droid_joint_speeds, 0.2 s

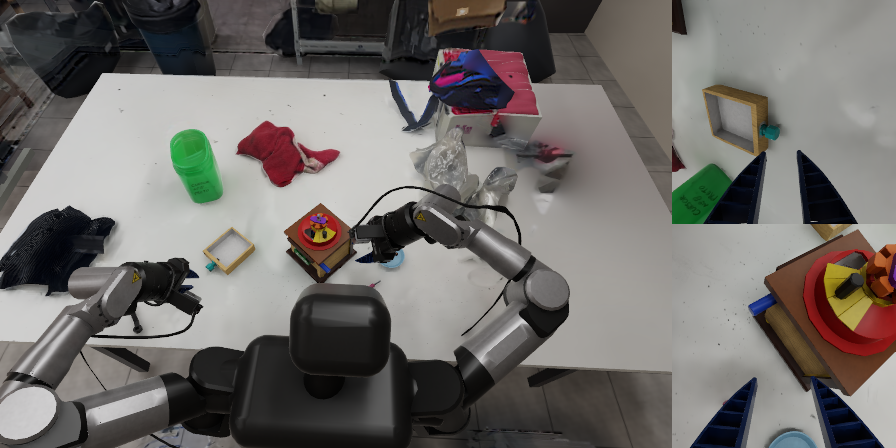R joints -91 -76 61 -104 59 -67 35, 383 -67 145, 6 59 -81, 95 20 22, 46. L joints -70 143 -70 -128 -49 -48 33, 281 381 123, 43 -21 -88, -75 46 -47, 26. Camera -130 -32 1051, 55 3 -83, 5 -100 0

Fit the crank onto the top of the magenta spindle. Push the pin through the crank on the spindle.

[-0.05, 0.05, 0.04, 0.01, 0.04, -0.15, -0.08, 0.54, -0.01, 0.04, -0.09, 0.05, -0.07, -0.08, 0.24, 0.75]
